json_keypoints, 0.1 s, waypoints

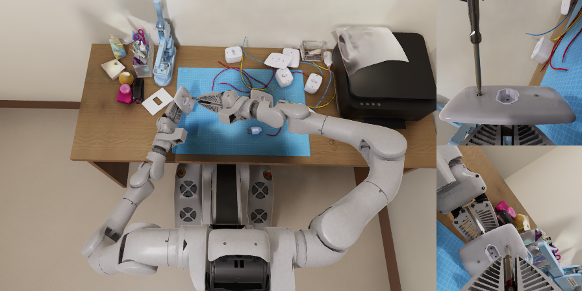R 556 109 195, 39 81 -45, 57 17 80, 12. L 609 207 96, 96 -27 -4, -16 -44 -88, 12. Camera -15 55 1252, 34 -1 -94, 1 -100 2
{"right": {"points": [509.1, 12.0, 248.2, 546.6, 106.1, 182.0, 564.8, 111.4, 207.3]}, "left": {"points": [493.9, 239.3, 100.8, 606.7, 199.7, 82.0, 611.8, 213.7, 110.2]}}

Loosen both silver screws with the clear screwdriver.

{"right": {"points": [510.9, 10.2, 248.4, 550.5, 106.4, 187.7, 564.9, 107.1, 201.6]}, "left": {"points": [492.8, 238.0, 101.4, 606.5, 200.8, 87.6, 609.8, 209.5, 105.3]}}
